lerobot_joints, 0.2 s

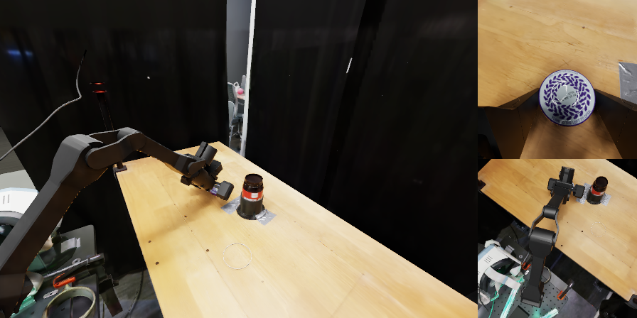R joints 26 137 94 -6 0 0, 532 254 16, 59 28 -76, 43 -90 0, 61. Camera 248 -321 485, 49 74 -46, 85 -53 4
{"j1.pos": 25.6, "j2.pos": 136.9, "j3.pos": 94.1, "j4.pos": -6.3, "j5.pos": 0.4, "j6.pos": 0.1, "grip.pos": 71}

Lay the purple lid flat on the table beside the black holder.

{"j1.pos": 25.6, "j2.pos": 136.9, "j3.pos": 94.1, "j4.pos": -6.3, "j5.pos": 0.4, "j6.pos": 0.1, "grip.pos": 84}
